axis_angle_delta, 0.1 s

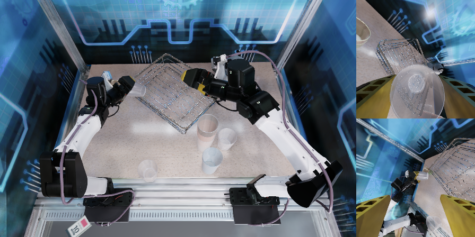R 301 -36 398, 53 79 -30, 29 -50 -81, 92. L 414 219 241, 81 -44 -38, 8 -57 82, 71. Camera -173 3 961, 51 1 -86, 0 -100 -1

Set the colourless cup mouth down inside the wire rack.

right position: 2.4 2.8 0.6; rotation: 0.95 0.21 -0.24 16.4; gripper: 9.3
left position: -1.2 -2.6 6.0; rotation: -0.95 -0.31 0.07 16.3; gripper: 6.0
